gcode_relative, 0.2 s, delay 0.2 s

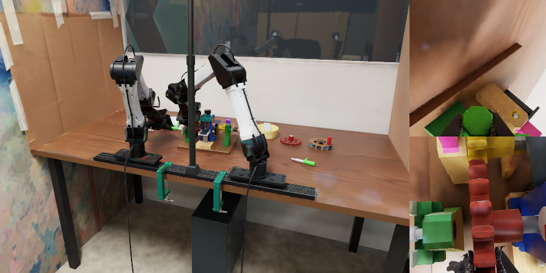R 269 114 98, 54 2 -84, 2 -100 -1, 11. L 285 235 75, 65 -38 -66, 73 7 68, 17. Camera -982 -405 575, 88 32 -36, 34 -94 0

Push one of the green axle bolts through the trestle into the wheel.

T1 G91 G1 X0.0 Y0.0 Z0.0 A0.0 B0.0 C0.0 S0.0
T2 G91 G1 X-0.8 Y-6.4 Z0.1 A0.0 B0.0 C0.0 S0.0
